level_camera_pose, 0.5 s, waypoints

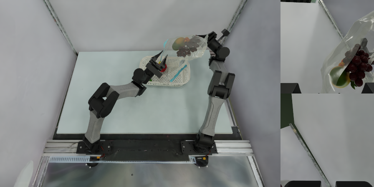R 305 652 763, -73 -40 56, 32 53 79, 0. L 111 647 626, 66 -47 59, 75 47 -46, 30. Camera 955, -3 87 50, 100 3 0
R576663441427460556532553579000 L528662407566453559575547454030

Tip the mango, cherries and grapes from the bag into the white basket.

R583664438426472561547543577000 L532670411558444559580529448000
